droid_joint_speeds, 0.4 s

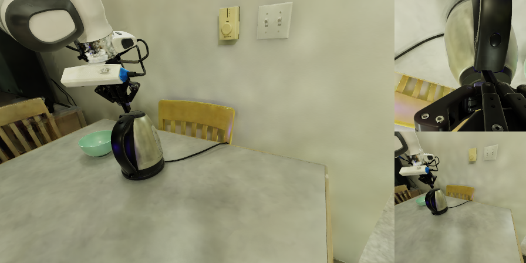R joints 7 12 -8 -117 19 147 -41, 662 8 253, 31 15 -94, -41 91 1, 1. Camera 278 -465 443, 77 46 -45, 48 -87 -7

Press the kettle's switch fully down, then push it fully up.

[-0.03, -0.21, -0.04, -0.69, 0.92, 0.54, -1.01, 1.00]
